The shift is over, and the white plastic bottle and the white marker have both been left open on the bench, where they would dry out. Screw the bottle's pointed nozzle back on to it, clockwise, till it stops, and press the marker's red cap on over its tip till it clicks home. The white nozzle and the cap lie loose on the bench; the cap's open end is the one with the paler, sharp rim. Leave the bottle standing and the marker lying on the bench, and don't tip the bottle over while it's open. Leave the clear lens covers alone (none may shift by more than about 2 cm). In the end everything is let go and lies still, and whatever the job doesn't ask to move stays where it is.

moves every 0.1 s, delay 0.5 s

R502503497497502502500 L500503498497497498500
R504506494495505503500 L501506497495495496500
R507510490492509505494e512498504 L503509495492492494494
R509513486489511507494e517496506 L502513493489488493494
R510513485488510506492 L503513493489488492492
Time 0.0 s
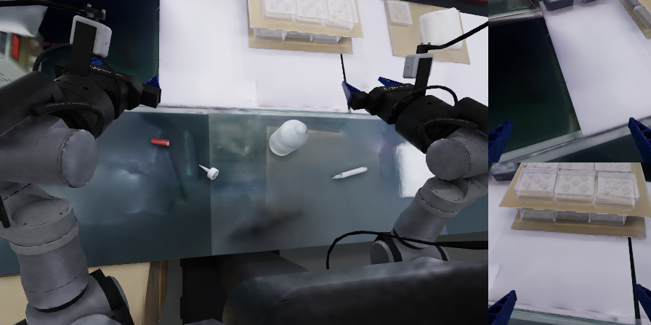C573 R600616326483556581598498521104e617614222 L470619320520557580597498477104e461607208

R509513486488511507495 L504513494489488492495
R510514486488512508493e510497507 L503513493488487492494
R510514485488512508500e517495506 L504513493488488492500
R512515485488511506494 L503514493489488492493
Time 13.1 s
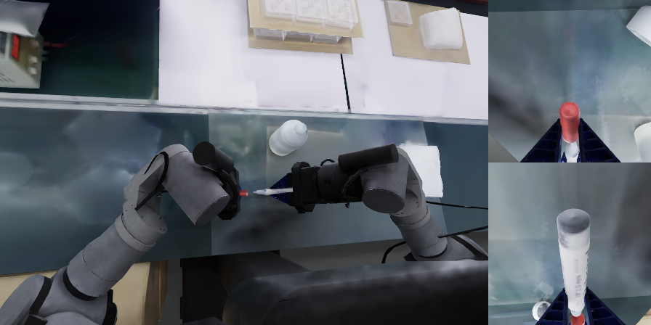C573 R555659260458591498502499400016e635609219 L534658260542591502496500600016e458604211

R493500499 L507500501
R493501500 L509500500
R492501500 L509500500
R491501500 L509500500
R492501500 L509500501
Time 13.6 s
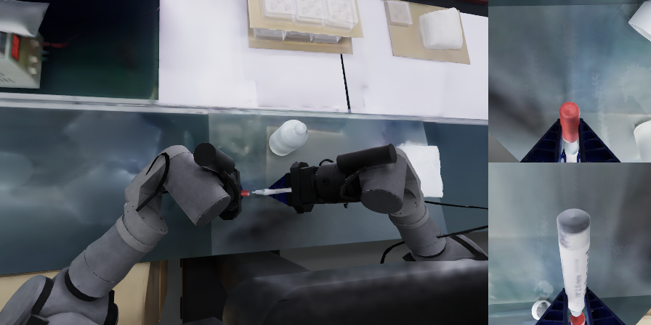C573 R554659260458591498503499400016e634609219 L535658260543590502495500600016e458605211

R491500500 L510499501
R492500500e498500507 L509499501
R490500499e498500507 L511499500
R490498499 L512497500
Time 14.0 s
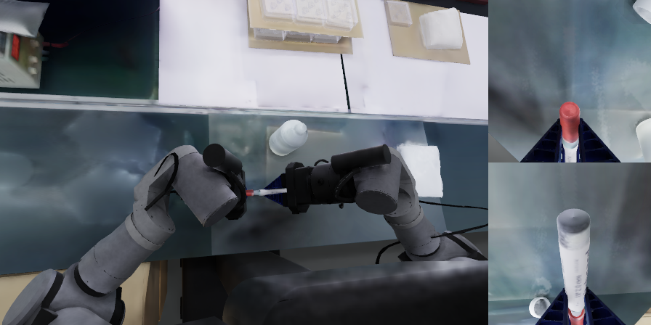C573 R551659260458591498503499400016e632610220 L537659260542591502495500600016e460606212

R490497499 L512496500
R490496499 L512496500
R490496498500499503490 L511495499500500497490
R493495498500499503490 L508495499500500497490
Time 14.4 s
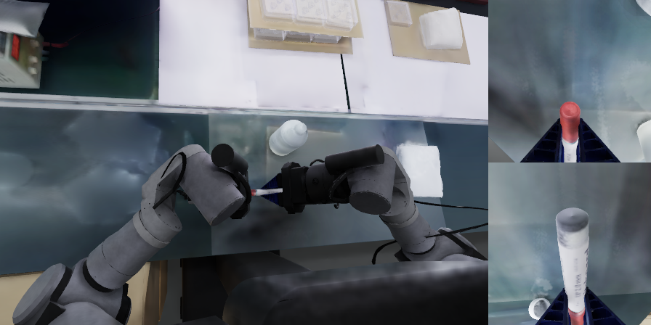C573 R549660260459591498502499400016e631610221 L539659260541591502495500600016e462607214

R495495498500499503490 L505495499500501497490
R495495499500499503490 L505495499500501497490
R497496499 L502496500
R500497499 L500496500
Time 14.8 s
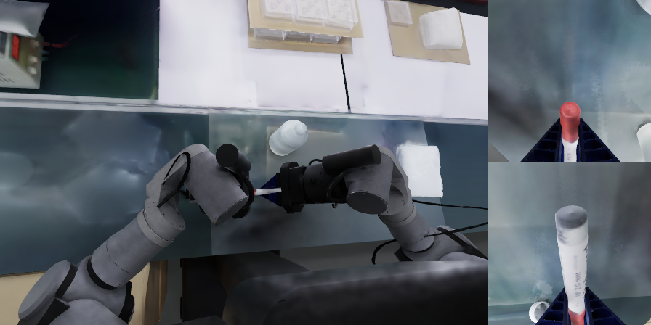C573 R549660261460592498502499400016e630610222 L540660261540592502494500600016e463608214

R500498500 L500497500
R501499500 L500499500
R503500500 L499499500
R501500500 L500499500
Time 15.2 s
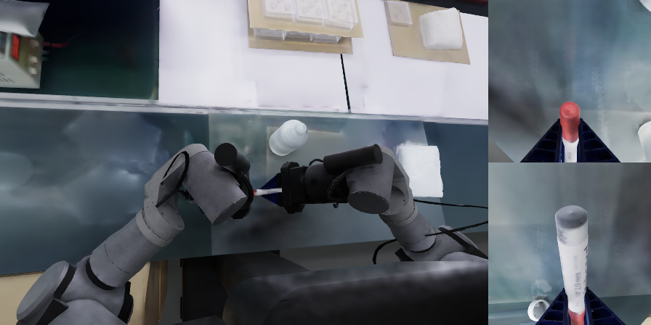C573 R549660260459591498503499400016e631610222 L540659260541591501495501600016e463607214

R499500500 L501500501
hold
hold
hold
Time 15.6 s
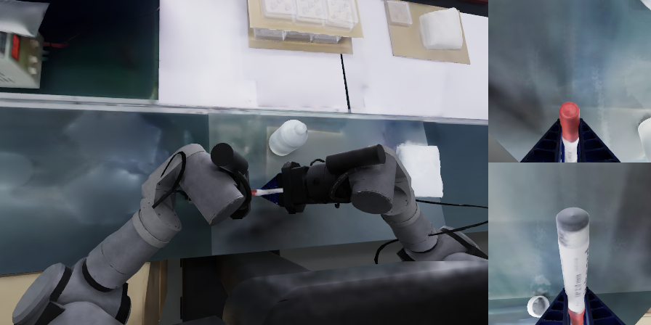C573 R549659260458591498504499400016e632610222 L539658260542591501495501600016e462607214

hold
L501500500500499499521
L501500500500499499521
L500500500500500500517
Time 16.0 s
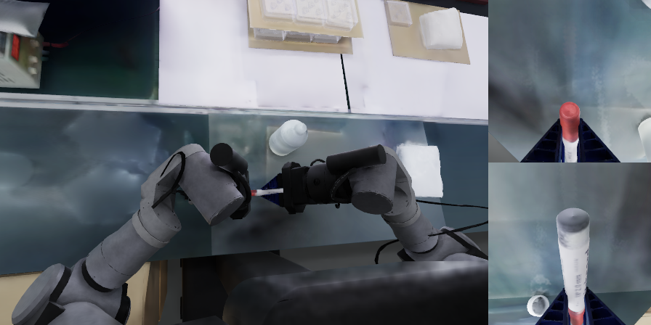C573 R549659260458591498504499400016e632610222 L539658260542591501495501600016e462607214

hold
hold
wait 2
L492492499500500500506
L484484499500500500506
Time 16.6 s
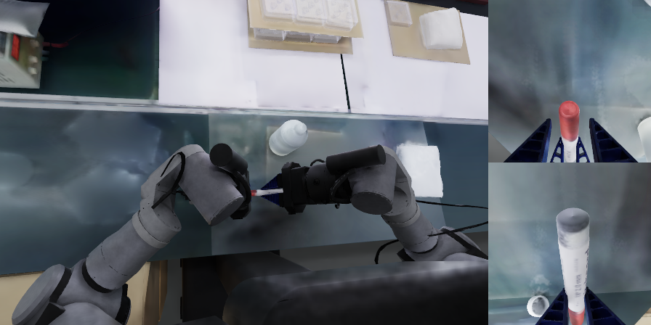C573 R549659260458591498504499400016e632610222 L540658260543590502495501600036e462607213

R505505501 L475487506500506499510
R509509501 L471492511500513498507
R518518500 L470500519500516499507
R521522500500501498490 L475505520500517499500
R521523499 L476508519500517498506
R516520499 L476508518499517498500
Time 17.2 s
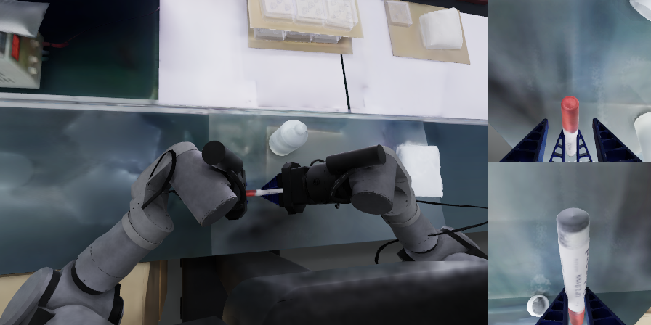C573 R548659260457590498504499400016e632610222 L536655260543590500497501600043e459605214

R510516499 L477507517499515499506
R505512499 L481506514500513499500
R502509499 L485505510499510499500
R501506498 L491503506499505500500e496490513
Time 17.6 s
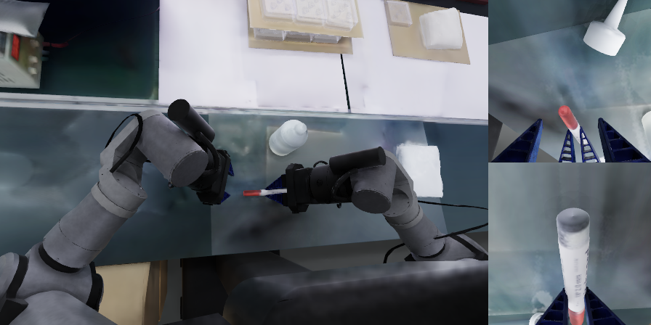C573 R554665261458591499503500400016e636609219 L526655265545589489522501597052e453599222

R501503498 L493502505500505500500e496489512
R501501498 L492503505500506500500
R501501499 L493503506499505500500
R501501499 L494502504499504500500
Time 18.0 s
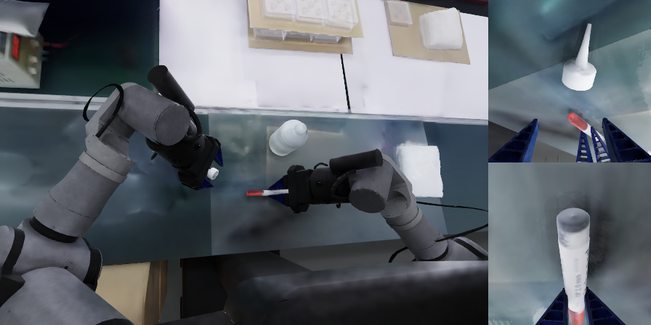C573 R557671261458591499503500400016e637608217 L517657271544587479543500590058e453596231

R501501499 L496501503500504499500
L496501503500504499500e497492508
L496501503499504500500e497491510
L493502504500504500500
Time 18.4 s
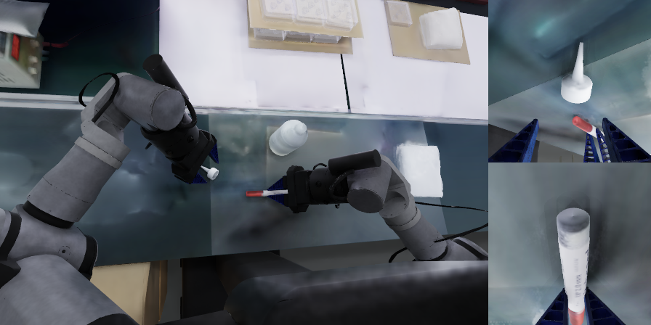C573 R557671261458591499503500400016e637608216 L514658274542587476550500587058e452593235

L497501502
hold
hold
hold
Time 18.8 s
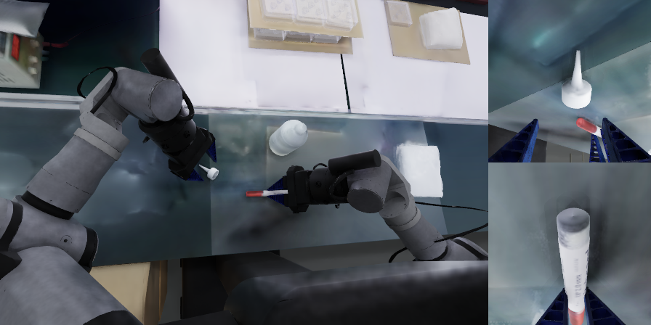C573 R557671261458591499503500400016e637608216 L513659275542587473555500584058e453591238

hold
R501501499499500499522 L503505499
R501501499499500500522 L507510498
R503493501500500500519 L512517497500500500492
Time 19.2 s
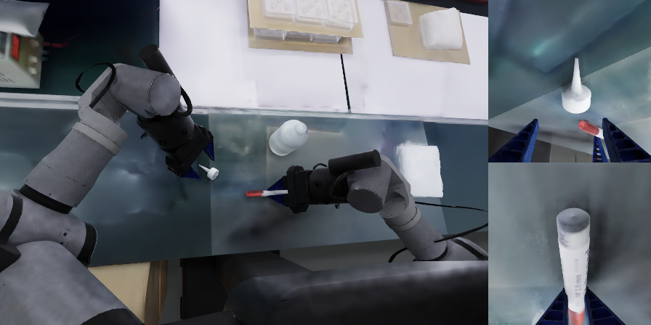C573 R557671261458591499503500400016e637608216 L511659276541586472557500582058e453590240

R506485503501500500505 L514521496500501500492
R506475503501500500506 L512519495500501500495
R506472502501500500505 L507515496
R504474503 L504512496
R502485503 L503507497
R500487503 L501503499500500500460
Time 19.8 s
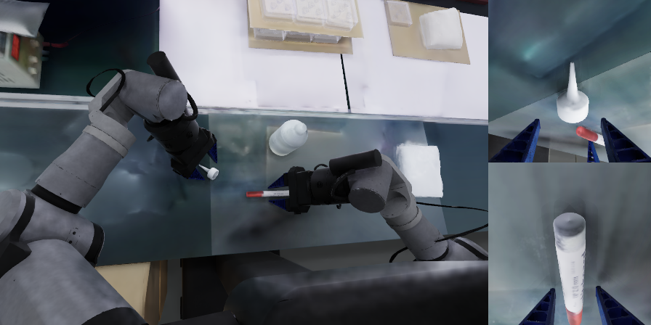C573 R559670260459591497503499400038e638608217 L515664275541586471557500582053e455592240

R500486502 L500501500500499500460
R500485503 L500501500500500500463
R500488503 L500501500500500500471
R500490503 L500500500500500500471
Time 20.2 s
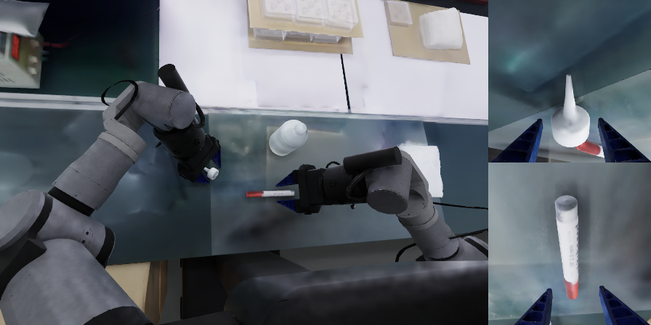C573 R561662260460591498503499400043e640606218 L518669273541586471558500582051e457595240

R500491502 L500500500500500500471
R500492502
R499492502
R499492502
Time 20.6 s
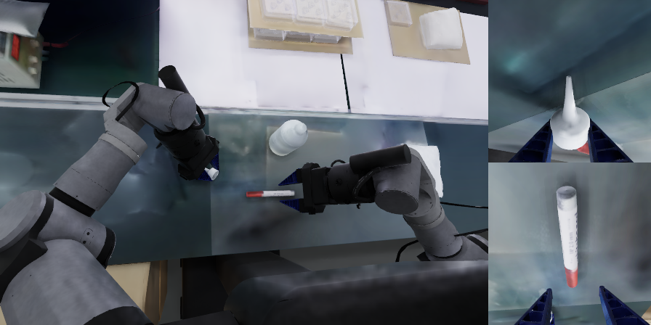C573 R561657260460591498503499400043e641606219 L518670273541586471558500582030e458595240

R499493502
R500496502e505496506
R500498502e505496505
R499498501
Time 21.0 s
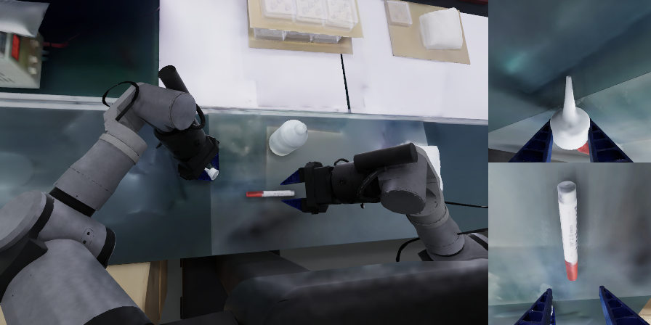C573 R562655260460591498503499400043e641606220 L518670273541586471558500582030e458595240

R498498501
R498498501
R499498501
hold
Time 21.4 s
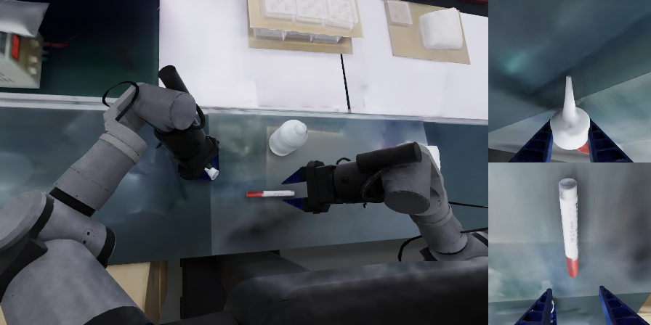C573 R562653260460591498503499400043e642605221 L518670273541586471558500582030e458595240

hold
hold
hold
R503494504501496499500 L500494501504502501490
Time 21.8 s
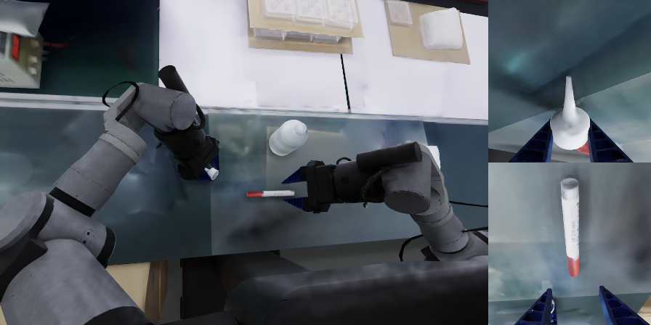C573 R562653260460591498503499400043e643605222 L518670273541586471558500582030e458595240

R507489507501492498500 L500488501507504501490
R509485512503491497500 L501478501512507500490
R510485513503490496500 L500471501516509500490
R510484513503489496500e511480533 L503471503518510500490
R510484514503490496500e513476534 L506475505518510500490
R511485513503490496500 L510479508518510499490
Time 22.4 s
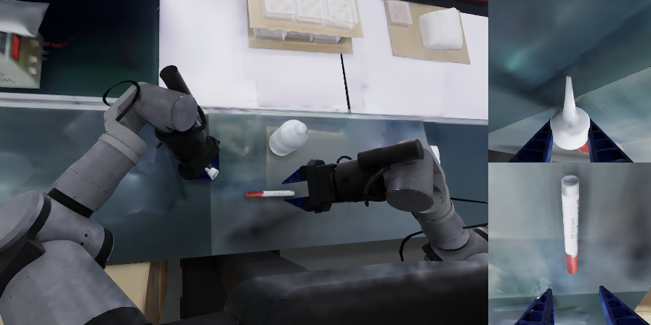C573 R562651261460592497507500400043e643604224 L518668273540588473559498580030e456594239

R510485512503490497500 L512481510518510500490
R510484513503490497500 L513483511517510500490
R510484513503490496500e509471528 L514484511517511500490
R510484513503490496500e511466529 L513485512517511500490
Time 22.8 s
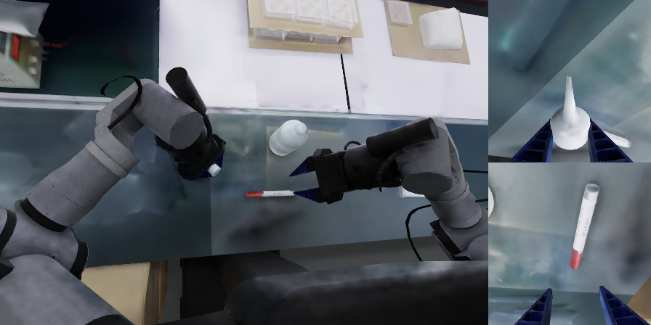C573 R566644265465593494522502402043e645599236 L518658275537592489569481570030e450591235

R511485513503490496500 L514485511517510500490
R509485512502490496500 L514485511517510500490e502504495
R510485513502490496500e502473519 L514485510517510500490e502505495
R509484514503490497500e505469519 L515485510517510500490
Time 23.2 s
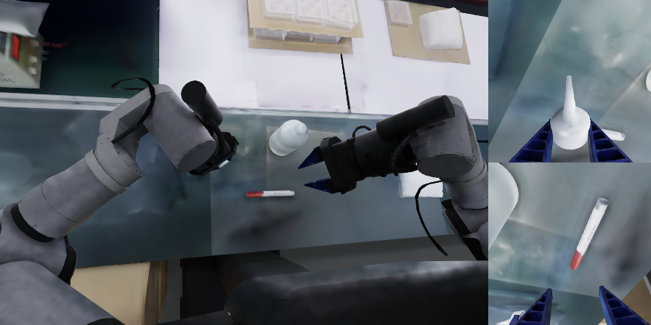C573 R569638269470595493537505407043e647592245 L523651280536593507578465553030e448589233

R510485514503490496500 L515486508517510500490
R509487512503490496500 L515488506517510500490
R509488513503490496500e500475513 L514488504516510500490
R508489512502490497500e501472512 L514489501516510500490
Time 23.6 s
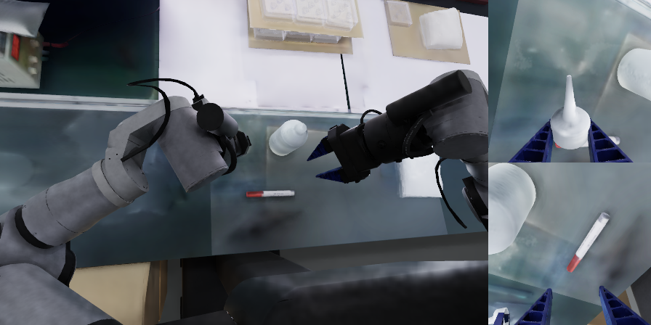C573 R573631274476597492550505414043e649581255 L528645285538589525584455530030e447590232

R509490514503490496500 L514490501517510500490
R508492514503490496500 L515491497516510500490
R507492514502490497500e496479509 L514491496516510501490
R506493513502490497500e497476509 L515492495516510501490
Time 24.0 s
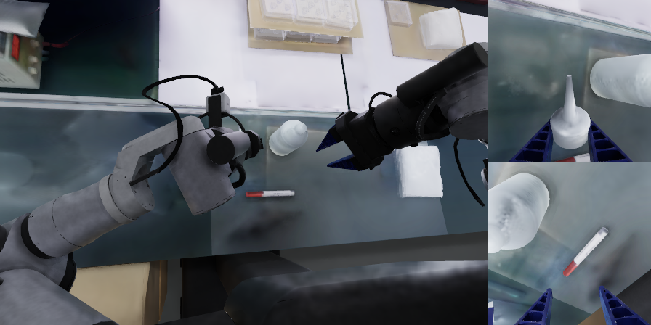C573 R577625279482598493563506423043e649572261 L534640290543580541587451506030e447591230

R508493515503491496500 L515493494516510500490e501507478
R506494513502490496500 L515493493516511500490e501507477
R506494513502490496500 L514493493516510500490
R503497508501495498500e498482504 L509496495509505499490
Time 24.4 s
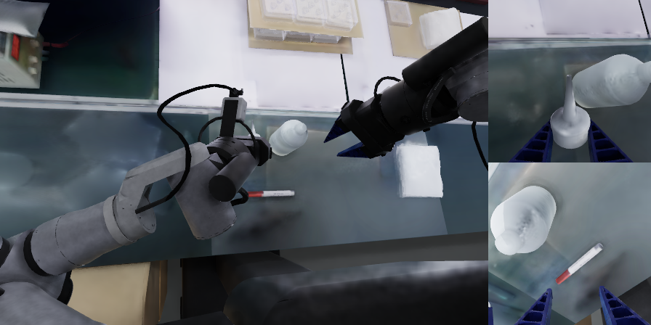C573 R580621284488599494575505434043e648563265 L539635291549568554586453481030e447592225

R503497508501495498500e500480503 L508498496507505499490
R507497510502494497500 L509495498510506500490
R505496509502494498500 L507497496509506501490
R503498505501497499500 L504499497505503500490
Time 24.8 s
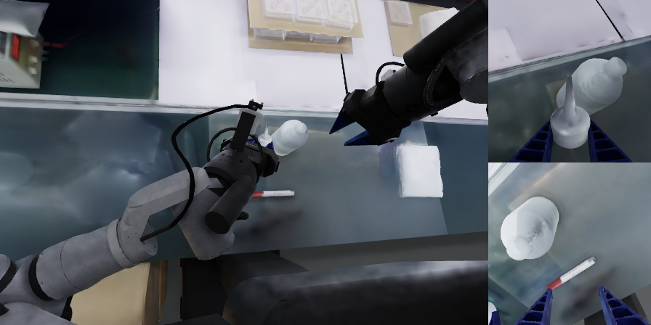C573 R583618289494600496584503445043e646557268 L545631290557554562582462457030e447595217

R501499504500497499500e499487501 L503499498504502500490
R502499504500496499500e498485502 L505498498505503500490
R504498507502497498500 L506497498506504500490
R503498506501497498500 L505498498506504500490
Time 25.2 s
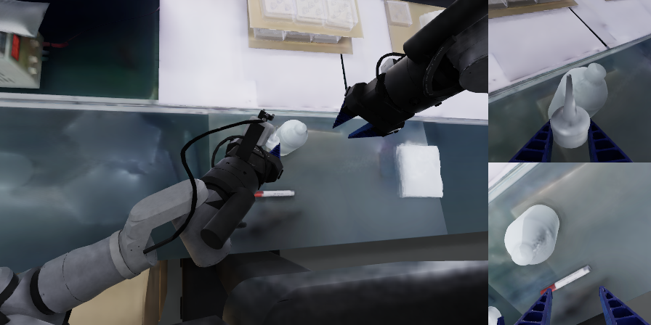C573 R584617293497600498588502453043e645551270 L549629289563545564578469446030e447595213

R503498505501496499500 L505498498506504500490
R502499504 L504499498504503500490
R501499502e500491500 L501500498
R501500501e499491500
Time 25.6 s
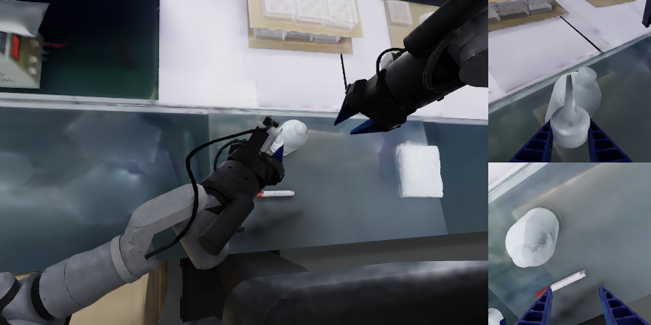C573 R585616294498600499591501458043e645548271 L551628288565540564575474440030e447596212

R502500501
hold
hold
hold
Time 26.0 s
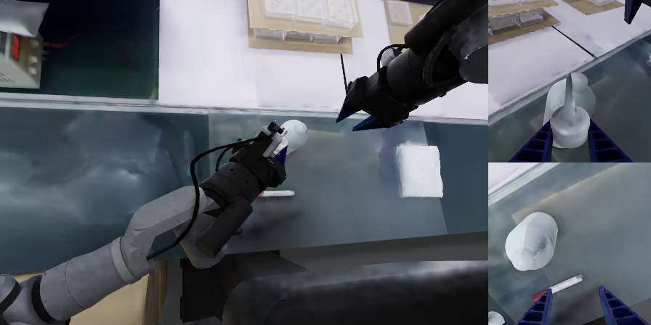C573 R586615296500600500592500461043e644547271 L552627288568535564573478435030e447596211

hold
L507500505503501500490
L514501510506503500490
L523502516510505500490
L527503521512507500490
L519503515508505500490
L516503514508504501490
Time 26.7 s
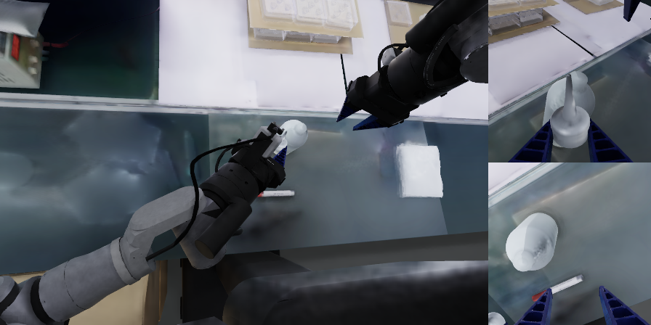C573 R586615296500600500592500461043e644545271 L553627288569535564572479434030e448596211

L519502514508504500490
L518502514507504500490
L512502510506503500490
L508505507504502500490
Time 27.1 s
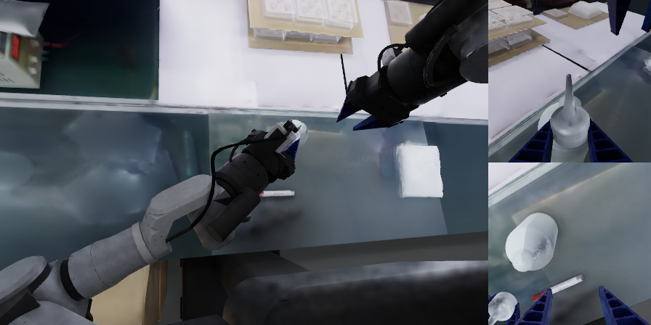C573 R586615296500600500592500461043e644545271 L561627293573526563567487427030e453600216

L506508505502501500490
L505508505502501501490
L503507503
L501506501
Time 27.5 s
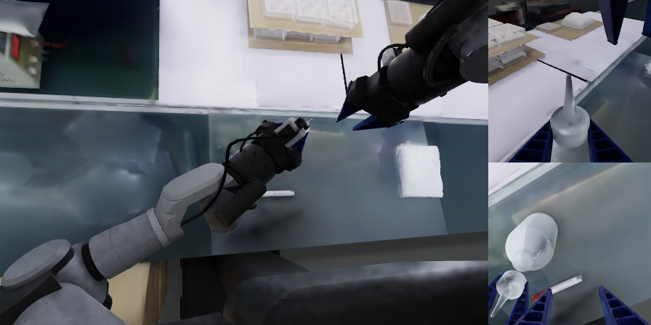C573 R586615296500600500592500461043e644545271 L568628298577520561563495423030e458603221

L501506500
L500506500
L500506500
L500506501
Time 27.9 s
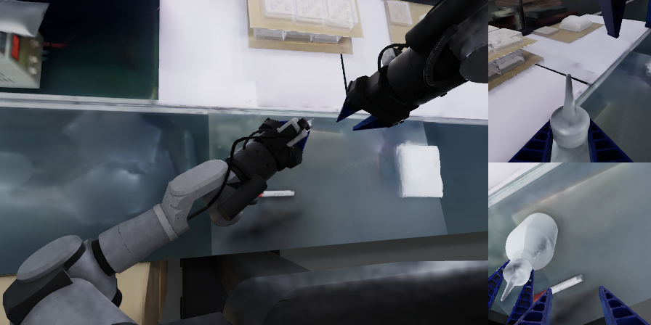C573 R586615296500600500592500461043e644545271 L570630301578517560561499421030e461605222

L500503501
hold
hold
hold
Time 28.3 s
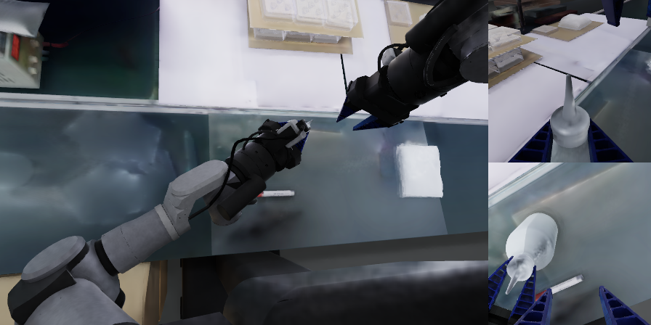C573 R586615296500600500592500461043e644545271 L571633300578517560561499421030e462606221

L499501501500500500533
L500501501500500500533
L500500501500500500527
L500499500500500500508
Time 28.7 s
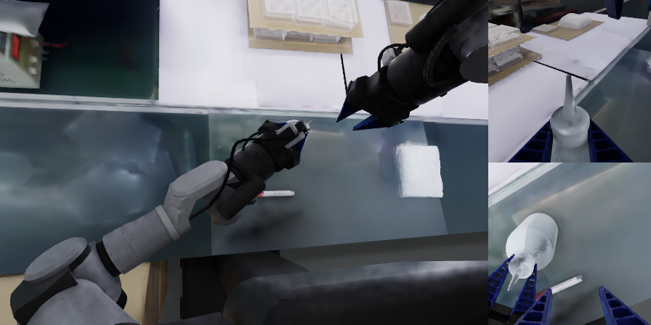C573 R586615296500600500592500461043e644545271 L571634300578517560561499421030e462606221

hold
hold
hold
R495501501 L500503500500500500528
R491502502 L500505500500500500528
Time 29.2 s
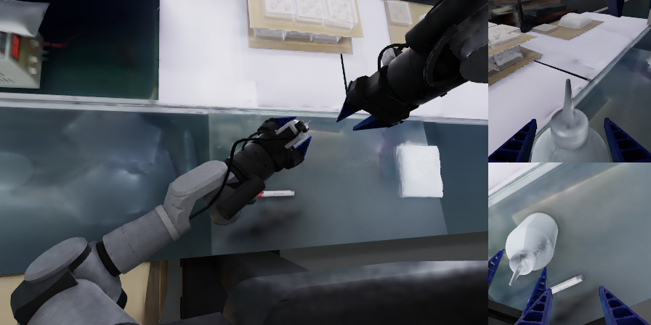C573 R586615296500600500592500461043e644545271 L571634301578517560561499421062e463606221

R488503502 L500512500500500500529
R487504502 L500517500500500500515
R483505502 L500528500500500500508
R481505503e483496509 L500532501
R487503502e487494506 L499525500
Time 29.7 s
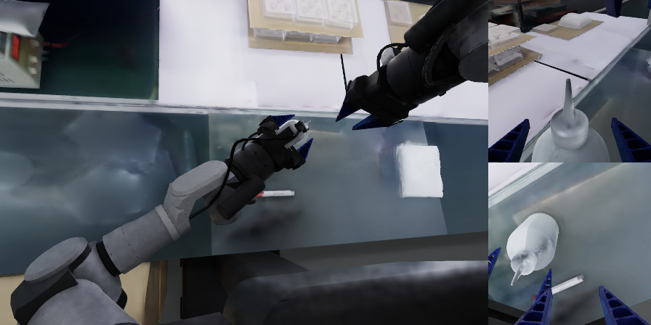C573 R586615296500600500592500461043e644545271 L571634301578517560561499421074e463606221

R491502502 L499521501
R490503501 L501520500
R489503501 L500521500
R491502502 L500516500
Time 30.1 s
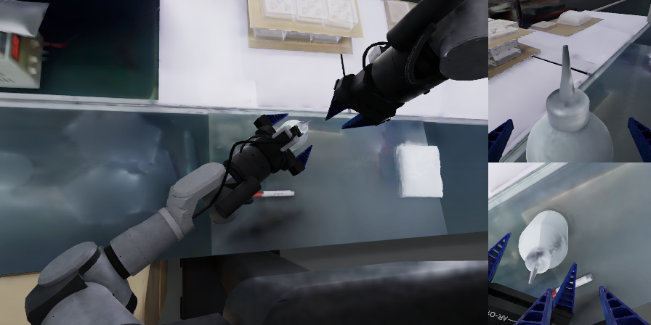C573 R579617297499600500592500461043e639546274 L571642301579516560560500420103e466609219

R494502501 L500510500
R494502501 L500507500500500501491
R492502501e491496503 L500506500500500501491
R492502501e491495503 L500505499500500500495
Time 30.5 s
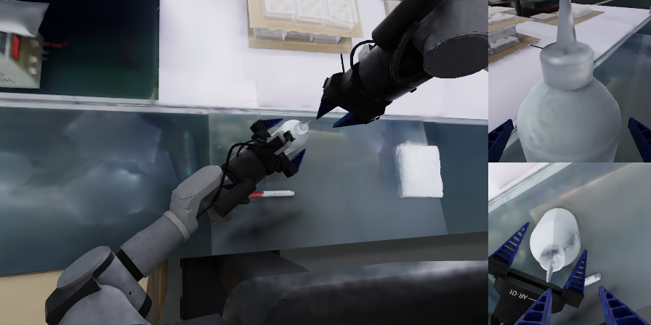C573 R575618298500600500592500461043e635545276 L571650301578517560561500420103e471611217

R494502501 L501503499
R494502500 L500504499
R494501500 L500504500
R495501501 L500504500
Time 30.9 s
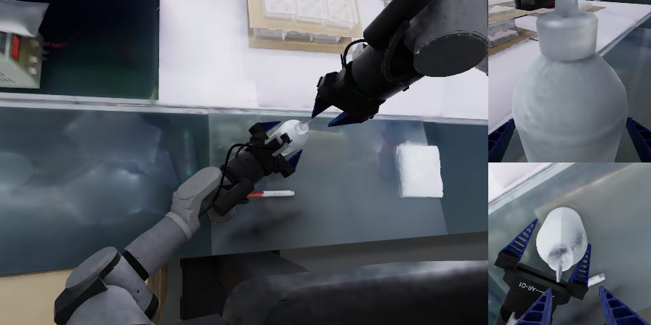C573 R572619299500600500592500461043e632545277 L571655301578518560561500421098e473612217

R497501500 L501502499500500500471
L501500499500500500471
L500500499500500500483
L500500499500500500490
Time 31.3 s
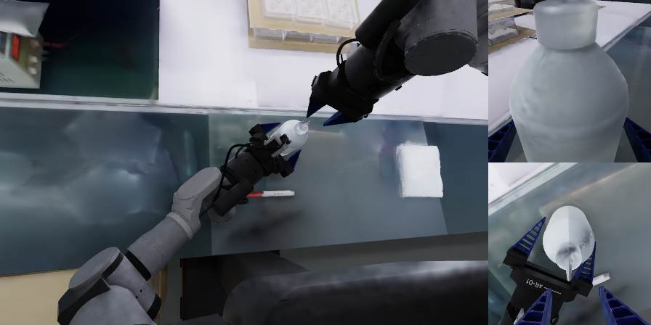C573 R570619299500600500592500461043e630544278 L571656301578517560561500421095e474612216

L500500499500500500490
L500500500500500500490
L500501500
hold
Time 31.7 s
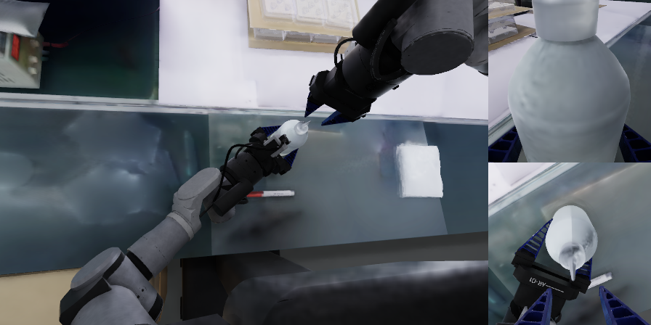C573 R569620299500600500592500461043e629544278 L571657301578517560561500421077e475612216

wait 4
R500506500
R500513500
R500522499499500499500
R500525499
R501520499
R502516499
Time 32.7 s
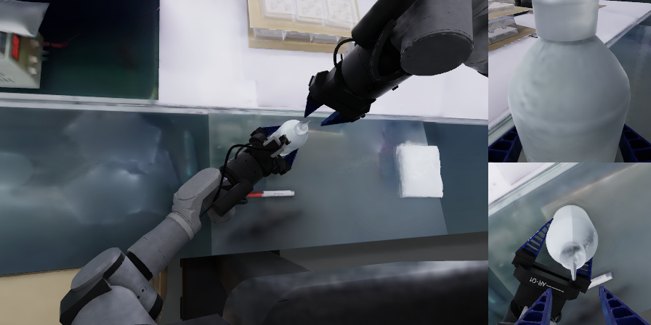C573 R569620299500600500592501461043e629545278 L571657301578517560561500421077e475613216

R501514500
R501513499
R501509499
R501508499
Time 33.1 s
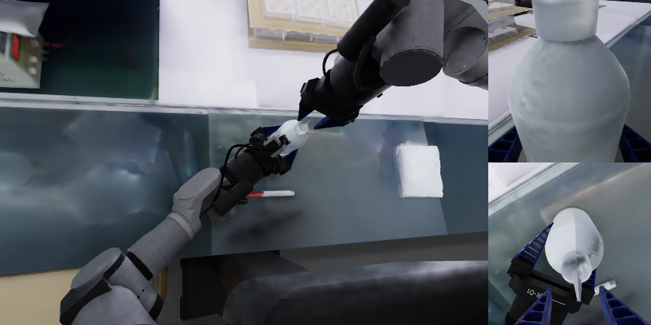C573 R568628299500600500592500461043e628548279 L571657301578517560561500421077e475613216

R501508500
R501508500
R501507500
R501507500
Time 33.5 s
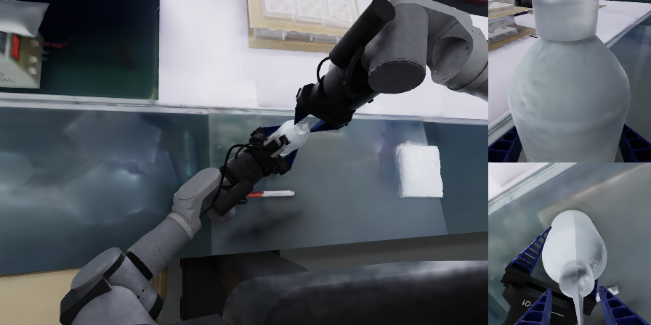C573 R568632299500600500592500461043e628551278 L571657301578517560561500421077e475613216

R501506500
R501504499500500500481
R501502499500500500481
R501501499500500500488
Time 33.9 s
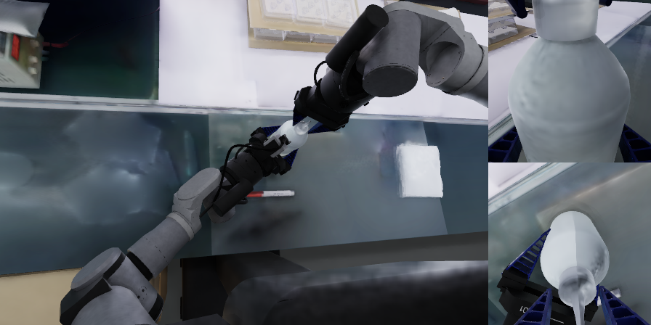C573 R568635299500600500592500461043e628552278 L571657301578517560561500421077e475613216

R500501500500500500493
R500501500499500500493
R500501500499500500493
R500501500500515500490
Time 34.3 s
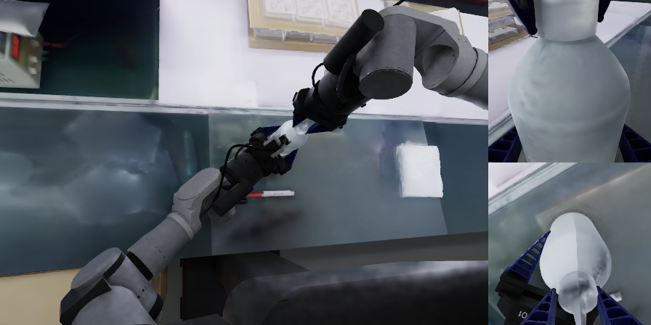C573 R568637299500600500592500461033e627553278 L571657301578517560561500421077e475613216

R500500500500530500490
R500500500500535500490e508510496
R500501500500536500490e508511496
R500501499500537500504
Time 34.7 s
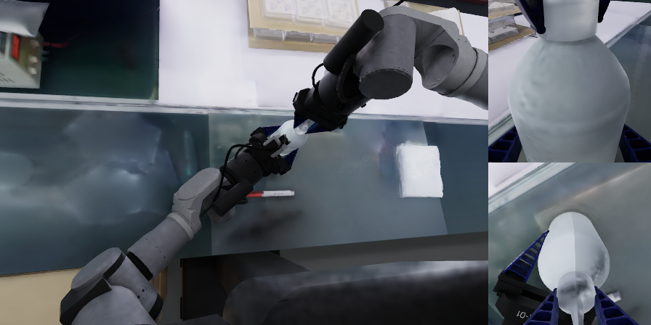C573 R569637299501600500592499462031e628553278 L571657301578517560561500421077e475613216

R500500500501537500500
R500500500501536500490
R500501499500536501490
R500501499500535501490e505511496
